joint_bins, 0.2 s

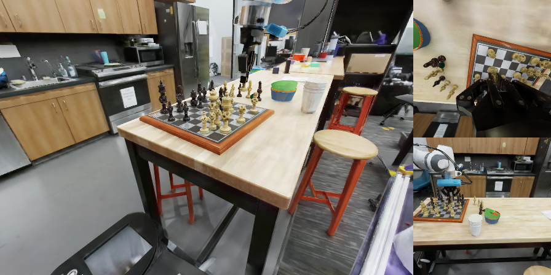R joints 19 4 -34 -119 8 127 -39, 562 -134 140, 6 4 -100, -33 94 2, 20. Camera 156 423 273, 65 -58 -49, -68 -74 -2

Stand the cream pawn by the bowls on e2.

132 123 134 116 123 136 141 0
